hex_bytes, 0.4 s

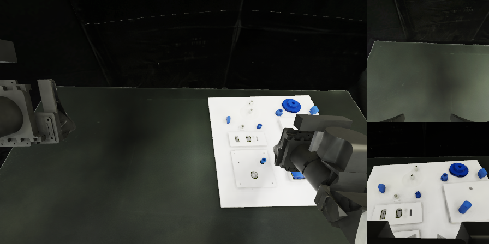R 264 470 218, 6 55 83, 100 1 -7, 32. L -264 305 195, 0 67 75, 100 -1 1, 73. Camera 539, -1 83 56, 100 2 0

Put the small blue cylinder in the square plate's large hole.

87D9DA8EF6FF7C789C93780080080080080080004A
